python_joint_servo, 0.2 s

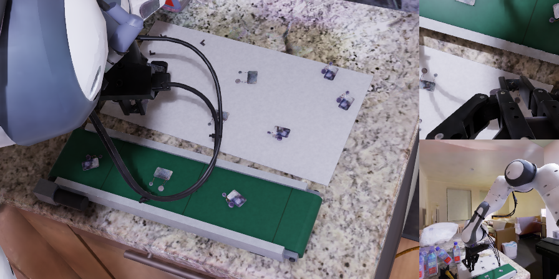R joints 3 26 6 -123 -3 148 11, 555 95 59, -2 1 -100, 0 100 1, 21. Camera 9 -204 863, 51 19 -84, 10 -98 -16
arm.servo_j([0.055, 0.447, 0.110, -2.154, -0.057, 2.580, 0.200])
arm.gripper.move(0.021)

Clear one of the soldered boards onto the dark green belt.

arm.servo_j([0.102, 0.318, 0.084, -2.350, -0.047, 2.663, 0.370])
arm.gripper.move(0.000)
